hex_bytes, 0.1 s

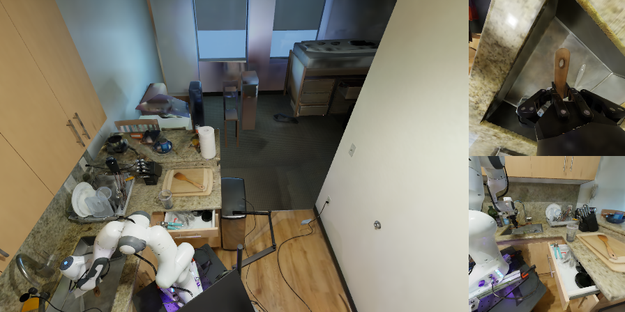R -866 1510 502, -2 100 5, -77 1 -64, 27. Camera 1547, 0 67 75, 100 0 0

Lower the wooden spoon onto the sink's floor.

80C81993080A8037FCFFF
